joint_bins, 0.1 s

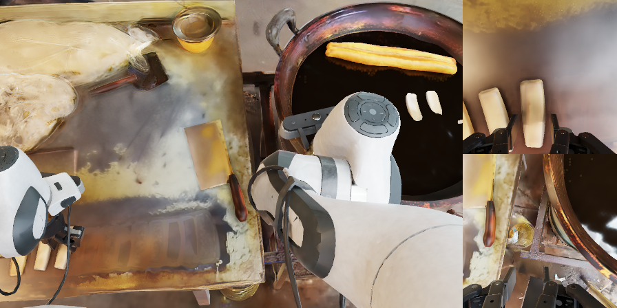R joints -3 -29 19 -171 20 151 -21, 345 -179 194, 16 5 -99, 31 -95 0, 38. L joints 10 9 15 -172 14 173 14, 239 358 23, -12 1 -99, -7 -100 0, 44. Camera -3 -42 970, 47 3 -88, 6 -100 0

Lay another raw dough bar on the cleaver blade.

128 128 128 128 128 128 128 107 128 128 128 128 129 128 127 123
